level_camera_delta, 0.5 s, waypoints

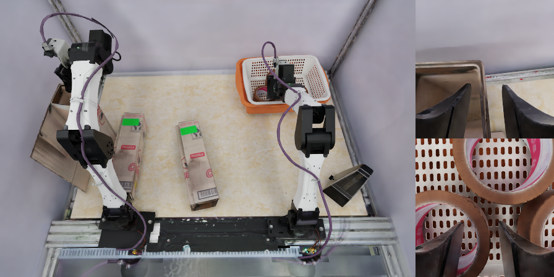R 276 913 742, -1 70 72, 100 0 2, 41. L -475 630 568, -92 37 12, 13 0 99, 36. Camera 961, -2 87 49, 100 3 0

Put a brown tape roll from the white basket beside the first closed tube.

R500496504502499501499 L501500499500501499499
